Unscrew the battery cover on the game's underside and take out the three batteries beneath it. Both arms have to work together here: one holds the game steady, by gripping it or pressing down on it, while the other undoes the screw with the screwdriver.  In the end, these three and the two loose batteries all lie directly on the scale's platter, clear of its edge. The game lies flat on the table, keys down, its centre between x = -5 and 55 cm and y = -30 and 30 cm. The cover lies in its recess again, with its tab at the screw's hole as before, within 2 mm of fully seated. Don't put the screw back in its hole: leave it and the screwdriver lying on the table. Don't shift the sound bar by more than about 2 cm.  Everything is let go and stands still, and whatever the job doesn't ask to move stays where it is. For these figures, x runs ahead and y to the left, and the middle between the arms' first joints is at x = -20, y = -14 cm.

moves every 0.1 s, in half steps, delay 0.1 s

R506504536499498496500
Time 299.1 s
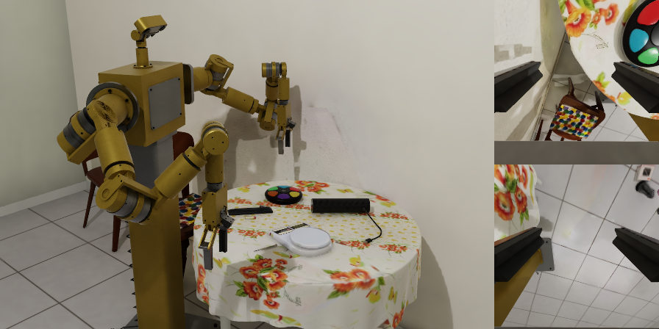C520 R481685559500600497467497406090e434632542 L544682793503600500466501406092e530636835

R509508573500494494500
R515514609500490489494e525516536
R519516625500488487494e532514544
R517514626498486488491
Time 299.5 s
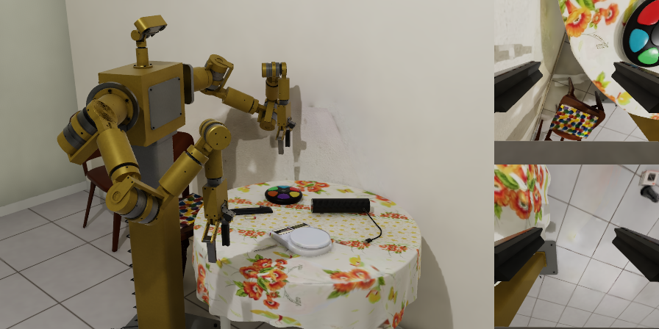C520 R483687574506600496469498405088e438636547 L544682793503600500466502406092e530636835

R519514631500488487495
R520514635502486487493e541510568
R518514634500486489495e540500564
R516512628498488488492
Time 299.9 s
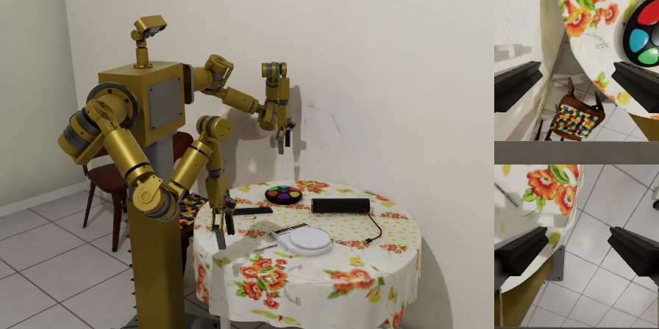C520 R487690600516599496476499403079e446640561 L544682793503600500466502406092e530636835

R517512632500488487495
R514514635500486489493e534500583
R514514635500486489495e531492582
R516510630498486488492
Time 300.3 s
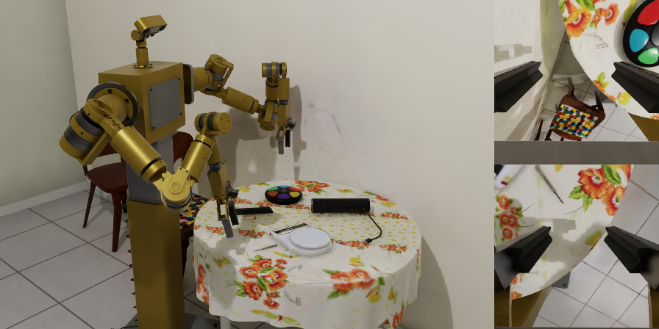C520 R491693626525597496484501401071e453641578 L544682793503600500466502406092e530636835

R514512631500488487495
R513514633500488487493
R511514632500488487495
R509514635500488489492
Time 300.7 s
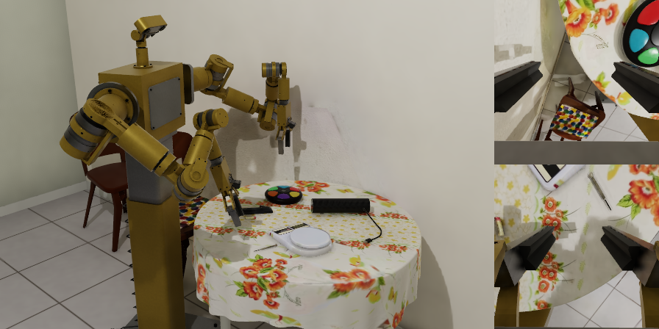C520 R496696652535594498491501400063e456641597 L544682793503600500466502406092e530636835

R511514632499488490495
R510514630498490488493
R508514631500490487495
R505512611499490492494
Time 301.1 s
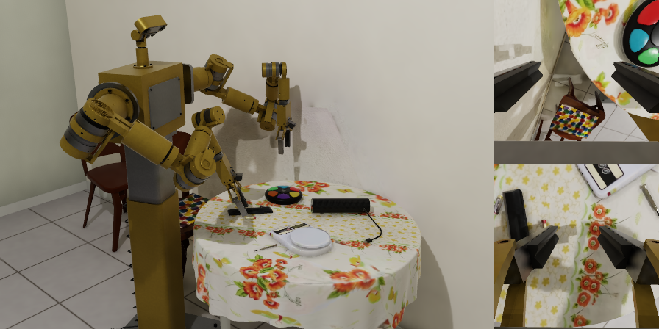C520 R501699678544590499498500400055e455640617 L544682793503600500466502406092e530636835

R502508590500492494500e489480565
R500504549
R496500514
hold
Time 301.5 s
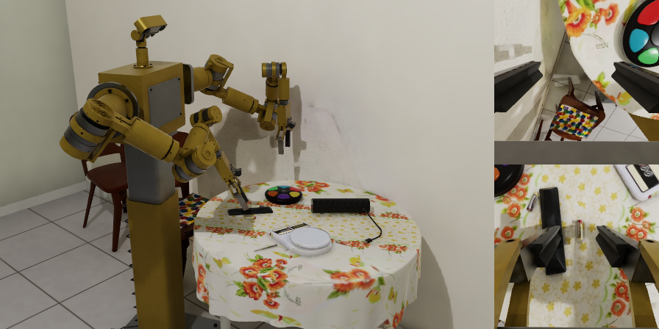C520 R501701694547588502503500400051e452638628 L544682793503600500466502406092e530636835

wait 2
R501516497500504506495
R507528495500510511495
R509532495500514513490
R507532495500512513490
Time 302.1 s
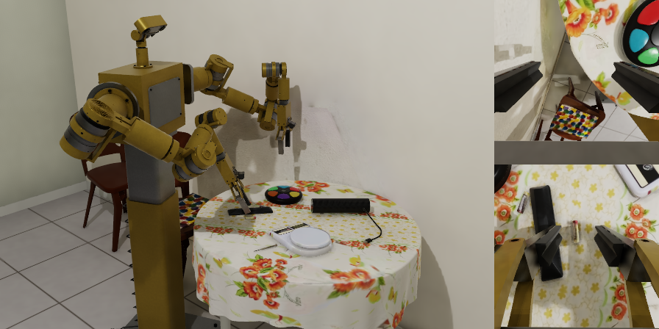C520 R503705692543590499498500400046e452638629 L544682793503600500466502406092e530636835

R507530495499508509490
R509528497499506504490
R506524500501502502492
R504520499501500502495
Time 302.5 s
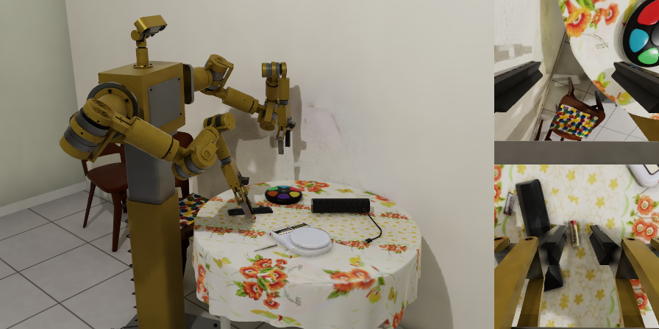C520 R505710691538592497492500400032e452637631 L544682793503600500466502406092e530636835

R503516497e505496496
R502514499e505494496
R501508497498500501495
R502502499500500500495
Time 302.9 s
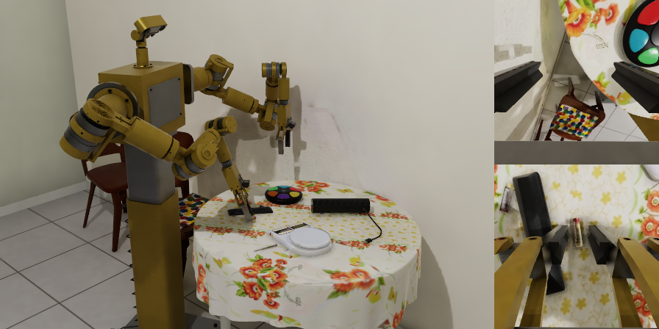C520 R505713692537593498493501400029e452637630 L544682793503600500466502406092e530636835

R502500499500500500495
R499500498500500500490
R499500498500500500495
R500502500500500500490
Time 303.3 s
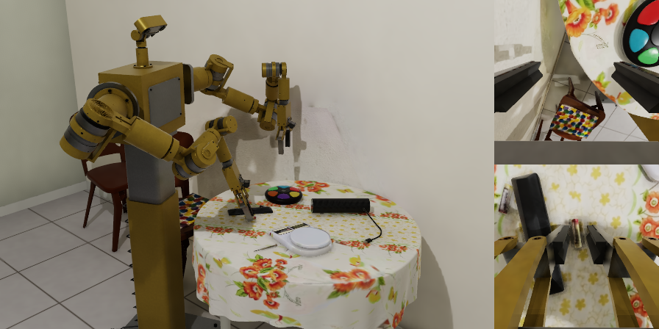C520 R505713692537593497493500400023e452637630 L544682793503600500466502406092e530636835

R500502500500500500490
R500500500500500500495
R499504496499502498492
R495500498500500500494
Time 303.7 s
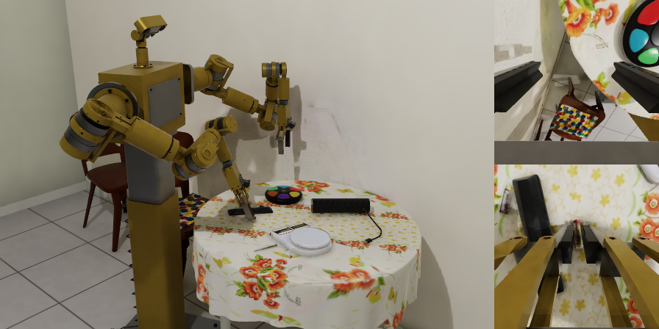C520 R505713692538593498493500400012e452637630 L544682793503600500466502406092e530636835

R497500499500500500494
R501500497500500500495
R500500500500500500495
R500500500500500500495
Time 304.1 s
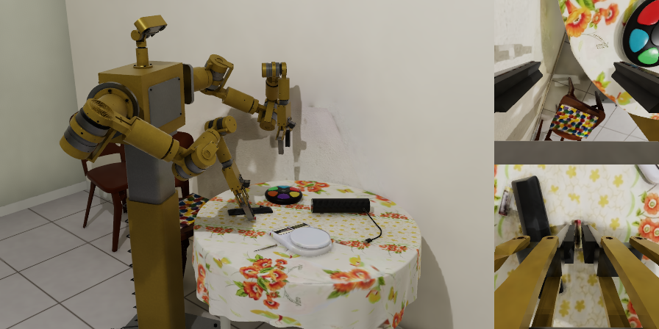C520 R506713692538592498492501400009e452638630 L544682793503600500466502406092e530636835

R498500501500500500505
hold
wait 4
R500462500
R500422500
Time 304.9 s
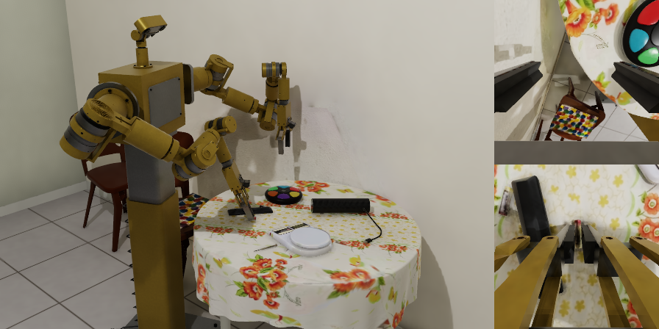C520 R505712691538593497492500400009e453637630 L544682793503600500466502406092e530636835

R523408488500494500500
R537414474500488500500
R570450439501482497500
R592482419501476497500
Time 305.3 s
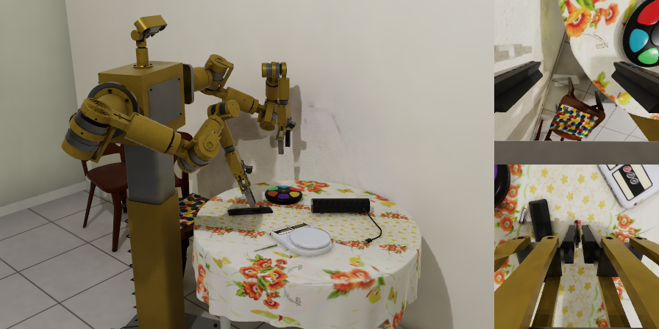C520 R509696688537593500500500400009e458630626 L544682793503600500466502406092e530636835

R603498396499476498500
R599500397500474500500
R601500396500474500500
R600500394499476498500
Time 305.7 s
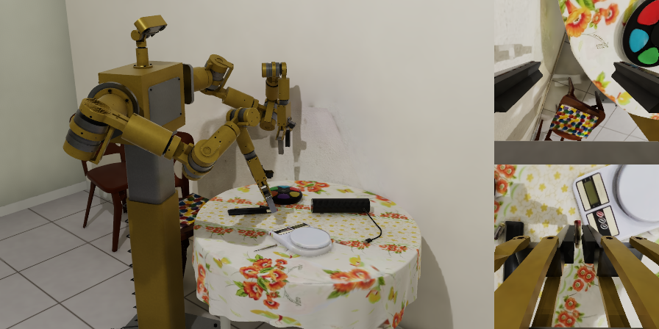C520 R528695670536593509523500403009e463628606 L544682793503600500466502406092e530636835

R599500397500476500500
R598500399500476500500
R582498414500482500500
R566498430500484500500
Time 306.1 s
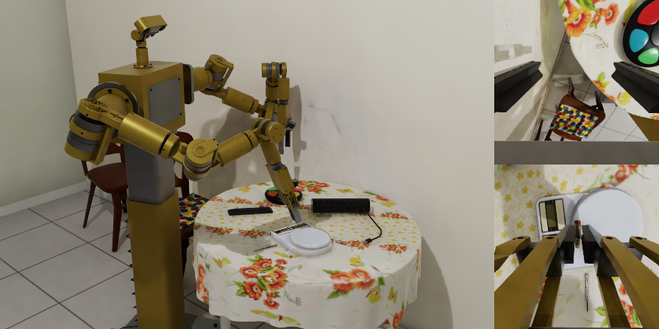C520 R548696651534593515543499410009e465623594 L544682793503600500466502406092e530636835

R536496464500492500500
R509496490
hold
hold
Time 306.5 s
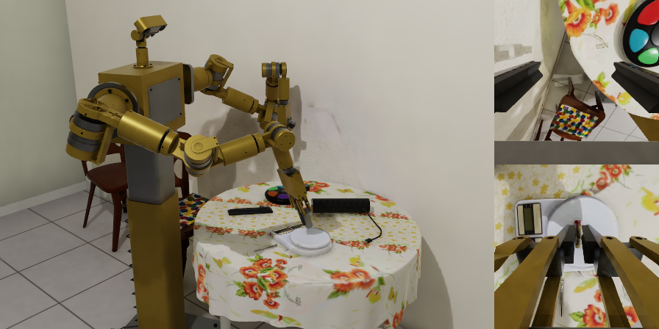C520 R554696643533593517547499412009e466619593 L544682793503600500466502406092e530636835

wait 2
R513514512
R526528525
R523530528
R516526526
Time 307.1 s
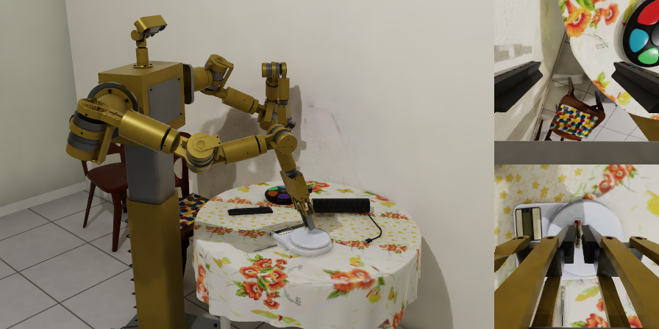C520 R558699646533593517547499412009e467618597 L544682793503600500466502406092e530636835

R507522514
R500518506
R500510500500500500514
R500502500500500500507
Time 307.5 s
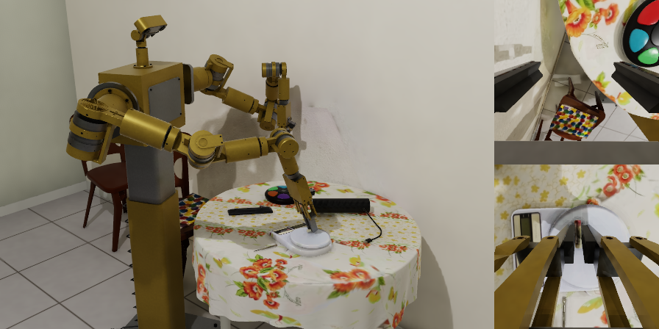C520 R560702649534593517547499412010e467617602 L544682793503600500466502406092e530636835

hold
hold
hold
hold
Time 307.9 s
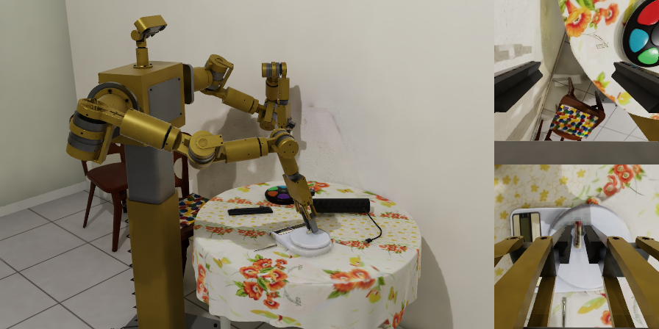C520 R560702649534593517547499412017e467617601 L544682793503600500466502406092e530636835

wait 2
R491464499
R480428497
R468444535503486497506
R454480569506474494506
R439506596508468493513
